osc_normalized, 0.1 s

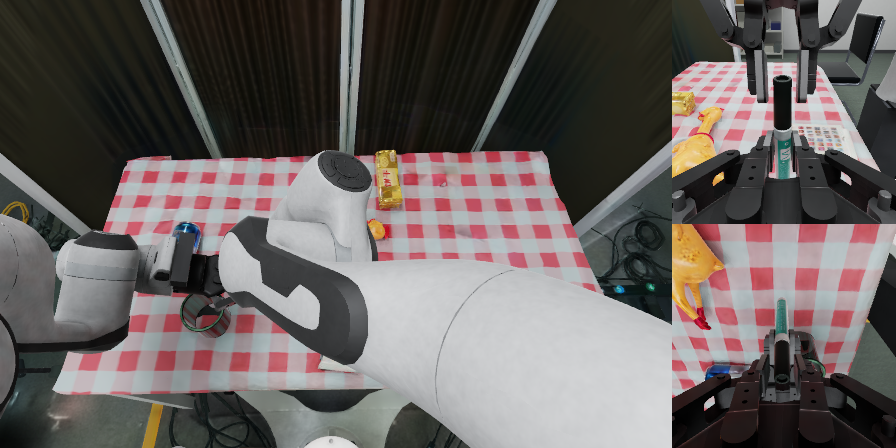R 373 123 211, -2 42 -91, -100 -3 1, 23. L 372 144 156, 3 -94 -34, -100 -3 0, 15. Camera 106 -9 867, 49 1 -87, 2 -100 0

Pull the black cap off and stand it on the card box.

[0.002, 0.002, 0.002, 0.000, 0.000, 0.000, 1.00, 0.000, 0.000, 0.000, 0.000, 0.000, 0.000, 1.00]
